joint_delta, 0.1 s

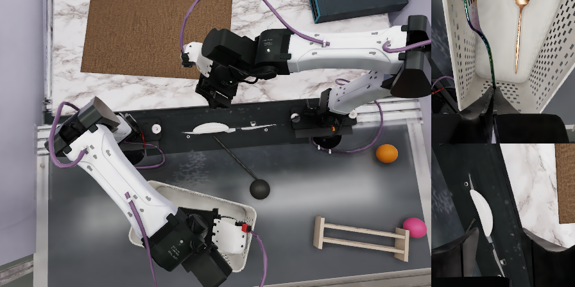R joints 75 81 61 -34 -9 7, 58 32 128, -2 59 -80, 94 -27 -22, 55. L joints -144 103 95 -78 -7 -44, -260 115 155, 2 -16 -99, -98 17 -4, 3. Camera -176 42 849, 14 -1 -99, -8 -100 0

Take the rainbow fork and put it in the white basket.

R563540511494552459501 L470527475500480498497
